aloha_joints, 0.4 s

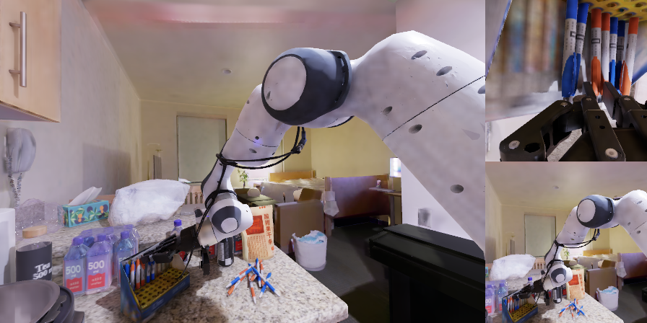R joints 5 33 -9 -109 107 120 -143, 725 137 131, 54 78 -33, -83 55 -7, 16. Camera 113 326 417, 70 -71 1, -71 -70 -2
[0.094, 0.572, -0.155, -1.901, 1.870, 2.096, -2.489, 0.19]

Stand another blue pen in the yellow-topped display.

[0.098, 0.439, -0.181, -1.992, 1.795, 2.153, -2.385, 0.27]
